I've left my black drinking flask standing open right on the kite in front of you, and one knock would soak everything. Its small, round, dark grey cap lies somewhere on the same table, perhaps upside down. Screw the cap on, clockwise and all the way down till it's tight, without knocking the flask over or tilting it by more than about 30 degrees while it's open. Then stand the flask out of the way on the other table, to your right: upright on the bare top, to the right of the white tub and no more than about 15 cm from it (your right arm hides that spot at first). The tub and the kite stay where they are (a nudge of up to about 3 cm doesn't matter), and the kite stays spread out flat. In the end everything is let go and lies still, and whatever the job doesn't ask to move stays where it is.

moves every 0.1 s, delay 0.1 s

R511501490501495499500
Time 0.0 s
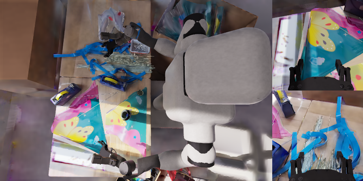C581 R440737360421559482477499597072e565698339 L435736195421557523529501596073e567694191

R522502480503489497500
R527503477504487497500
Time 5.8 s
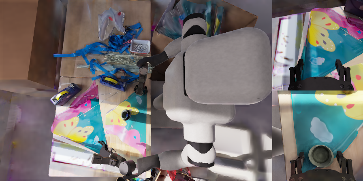C581 R508780289492585448401501516072e579691356 L435736195421557523529501596073e567694191

R499499498
hold
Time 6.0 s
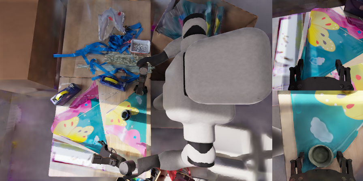C581 R508780289492585447401500516072e579691356 L435736195421557523529501596073e567694191

hold
hold
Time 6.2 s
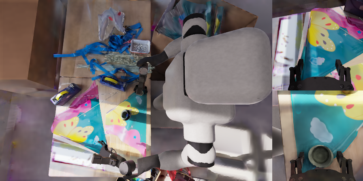C581 R508780288492585447401500516072e579691356 L435736195421557523529501596073e567694191

hold
R500500500500499500460 L506493506498504505500
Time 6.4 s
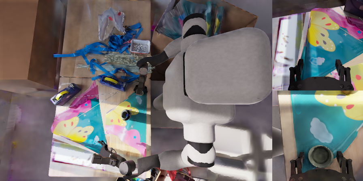C581 R508780288492585447401500516072e579691356 L435736195421557523529501596073e567694191

R500500500500499500460 L513486512496508509500
R500500501501500500460 L518486513496509510500
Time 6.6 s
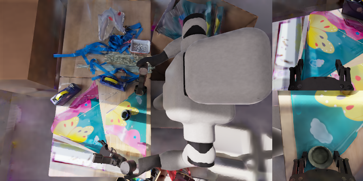C581 R508780288492585447401500515056e578691356 L436734197419553526533504594073e569694191

R501501501501500500460 L518486513496509510500
R501500500500500500460 L519488513496509510500
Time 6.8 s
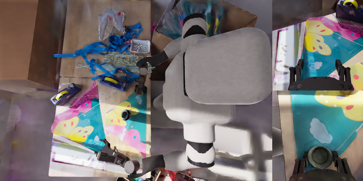C581 R508780288492585448401500515053e578691356 L439730200417547530538510592073e574692190

R501500500500500500460 L519487514496509510500
R500488499493500503490 L519488514497510509500
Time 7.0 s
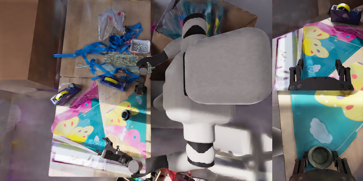C581 R508780288492585448401500515053e579691356 L443727203415541534544516589073e578691190

R499476498485500505490 L519488515497510510500
R498473502484501505490 L518489514497510510500
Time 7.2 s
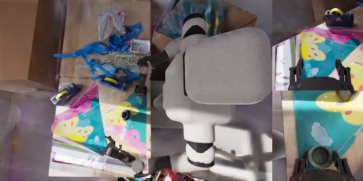C581 R508776287490580440401499514053e580690357 L446724206415535540549521585073e582689189

R498473501484501505490 L519490515498511509500
R498471499483502504490 L519489515499511509500
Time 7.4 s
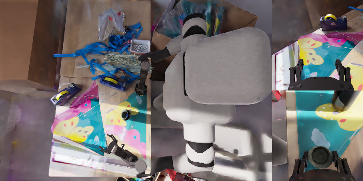C581 R508770286487571431401497515054e583688359 L450721210416529546553527580073e584688188

R497471499483502503490 L519491515499510508500
R497472497483502501490 L519492515499511508500
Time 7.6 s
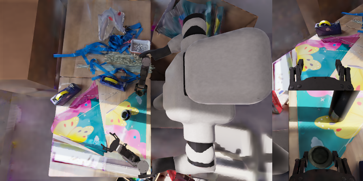C581 R507763285484560422401496517054e585687360 L454718213418523553558531576073e586686187

R497473496483502499490 L519492516499511508500
R496472494483502497490 L519494516500511508500
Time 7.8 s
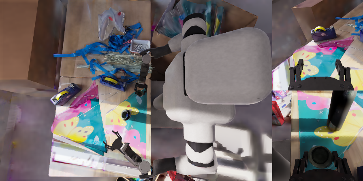C581 R507757284483549415402498518054e585687360 L457716217422518559561536570073e587685186

R494471492483503496490 L519494518501512507500
R491471490484503496490 L519495517500513507500
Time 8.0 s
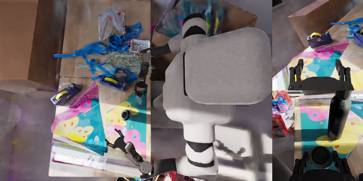C581 R506750282483538409402503520054e585687360 L461714221426513566565539565073e587684185

R491471489484502495490 L519494518500513507500
R490471487484502493490 L518496518501512506500
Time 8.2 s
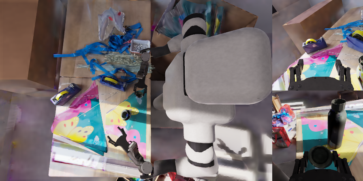C581 R505744279483527405403509521054e584688358 L466713224432509573569543559073e587684184

R489472487484503492490 L518495519502513506500
R489472486485502491490e490504501 L518496519502513506500
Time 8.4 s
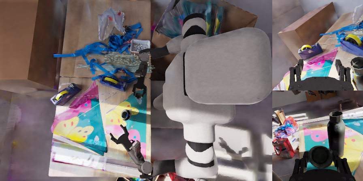C581 R503738276482516403404517521054e583689357 L470711228439505579572545553073e586684182

R489473485486502490490e488503504 L518497519502513506500
R490475484487501489490 L518498519503514505500
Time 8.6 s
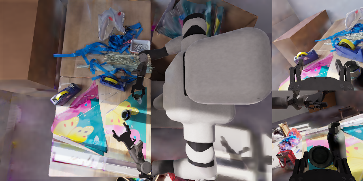C581 R500731274481506402406527520054e581690356 L474710232447501585574548547073e584684181

R490475484486501489490 L517498518503514505500
R488473483486501489490 L517499518502514505500
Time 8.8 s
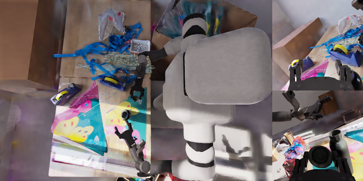C581 R498726270480498402409536518054e579691355 L478709236456497590577550540073e581684179

R488474483487501488490e491505495 L517500519502514504500
R488476484488500488490e490504498 L515500517503513503500
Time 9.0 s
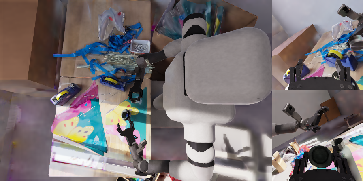C581 R496720267478489403413546515054e578693353 L482709240465493594579552533073e578684177

R491482486491499490490 L512501514502511503500
R492484488493500493490 L510502512501508502500e483495486
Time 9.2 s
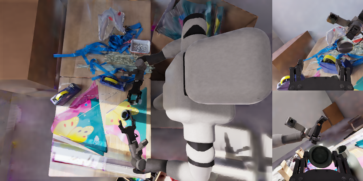C581 R494716264477483404417554510054e576693352 L485709244474491596580553527073e574684175

R495491493496501496490 L505500507501504501500e488493486
R496492494496500497490 L506502505501505501500
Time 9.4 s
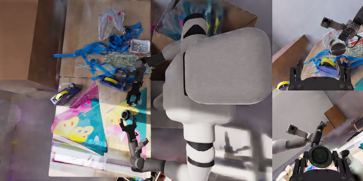C581 R492713262476480405419559508054e576694351 L486709246478489597581554524073e571683173

R495491494496500496490e494501503 L506501506501505501500
R495492494496500496490e494500504 L505501506500505501500
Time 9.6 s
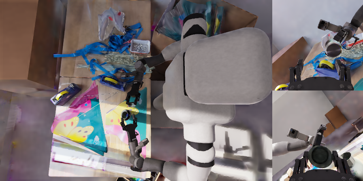C581 R491711261475478406421561507054e575694350 L488709247482488598581554522073e569683172

R498495495498499497490 L504500504501504501500
R497495496498500497490 L503501503501503501500
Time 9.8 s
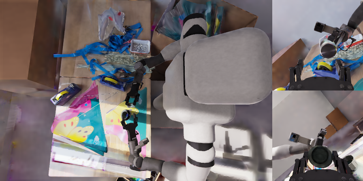C581 R490710260475476406423563505054e574694351 L489709248485487598581555519073e568683172

R496494496497500497490 L503502504500503500500e491495492
R497493495497500497490 L503501504500503500500e490494490
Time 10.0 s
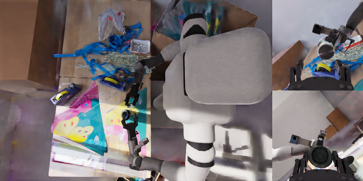C581 R490709259474475407424565504054e574695350 L489709249487487598582555518073e567683171

R497494496498500497490 L504501503500503501500
R498496497 L502500502
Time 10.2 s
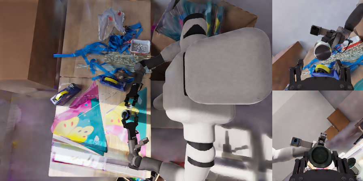C581 R489708259473474407426567503054e574695349 L490709250489486598582555517073e565682169

R499498498
hold
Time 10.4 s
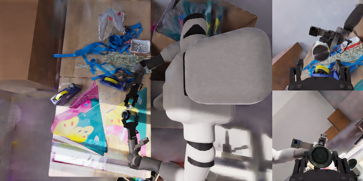C581 R489708258473474407426568503054e574695349 L490709250490486599582555516073e564682169

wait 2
L501499509
L502498515
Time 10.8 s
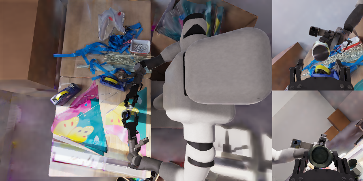C581 R489707258473474407426568502054e574695349 L491710250490487599582556516073e565682170

L501495514
L500496512
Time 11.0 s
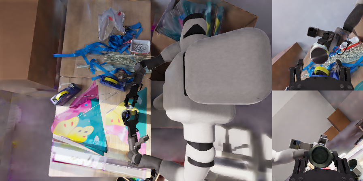C581 R489707258473474407426568502054e574695349 L491709254490487599582556515073e565683171

L500497511
L500497509
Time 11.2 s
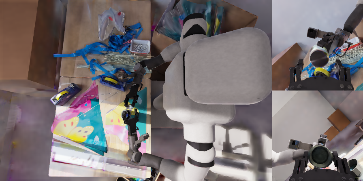C581 R489707258473474407426568502054e574695349 L491709256490487599582556515073e566684172

L500498506
L499498506
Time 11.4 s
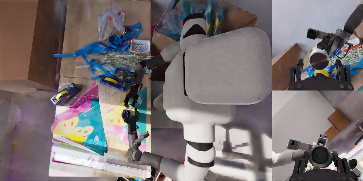C581 R489707258473474407426568502054e574695349 L491708258490487599582556515073e566685173

L499499507
L499498507
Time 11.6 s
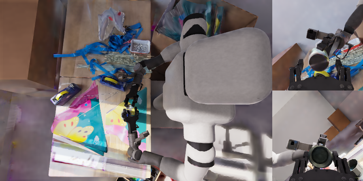C581 R489707258473474407426568502054e574695349 L491708259490487599582556515073e566685174

L499498506
L499498503
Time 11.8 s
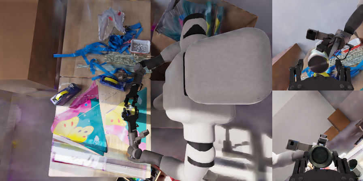C581 R489707258473474407426568502054e574695349 L491708260490487599582556515073e567686175

L499498501
hold
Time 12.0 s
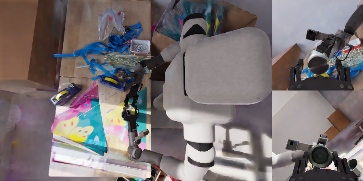C581 R489707258473474407426568502054e574695349 L491708261490487599582556516073e567686175

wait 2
L498499501500500500460
L498500501500500500460
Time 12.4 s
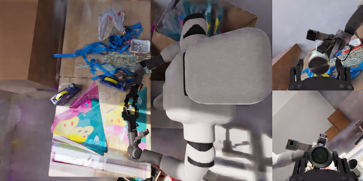C581 R489707258473474407426568502054e574695349 L491708261490487599582556516066e567686175

L499500501500500500460
L500500501500500500460
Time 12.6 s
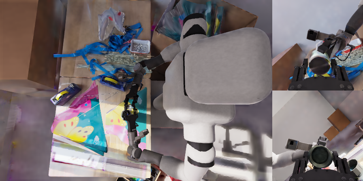C581 R489707258473474407426568502054e574695349 L490708261490486599582556516053e566686175

L500500501500500500460
L500500501500500500460
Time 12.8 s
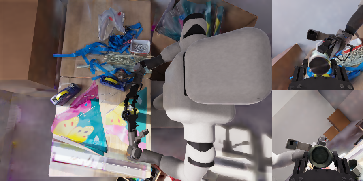C581 R489707258473474407426568503054e574695349 L490708261490486599582556516053e566686175

hold
hold
R501500500500500500520
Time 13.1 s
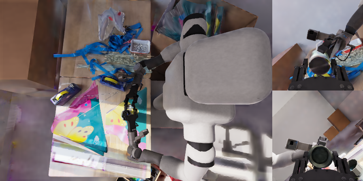C581 R489707258473474407426568503054e574695349 L490708261490486599582556516053e566686175

R501500500500500500520
R501500500500500500516
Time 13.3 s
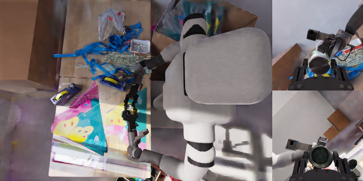C581 R489707258473474407426567502062e574695349 L490708261490487599582556516053e566686175

hold
hold
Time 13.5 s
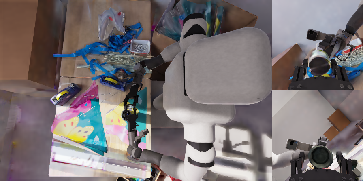C581 R489707258473474407426568502071e574695349 L490708261490487599582556516053e566686176

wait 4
R503503511
R506506522
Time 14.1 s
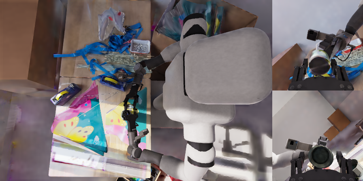C581 R489707258473474407426568502071e574695349 L490708261490486599582556516053e566686176

R504508522503500504500 L492505493493504499490
R503509517506500508500 L483509486485508499490
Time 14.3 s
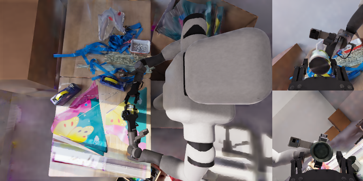C581 R491708263474474407425566502071e575694352 L490708261491488599582555514053e565686175

R501510512508499510500 L479507484482509501490
R500511510509499511500e490495519 L482505488482509501490e465480475
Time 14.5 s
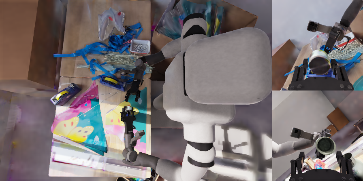C581 R492710265476477406421561505071e575693354 L487710258497500600583555502053e559684171

R498513509510499512500e487495518 L487504491482509502490e467477476
R499517507510498511500 L490503492482509503490
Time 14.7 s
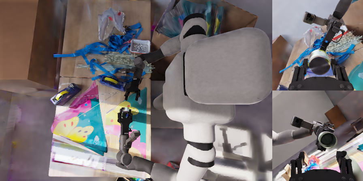C581 R492713268478481404416554509071e573692358 L483712256504513599583555490053e553680167

R497520505509499511500 L493502494483508503490
R497522504509499511500 L493500496483508504490e474479487
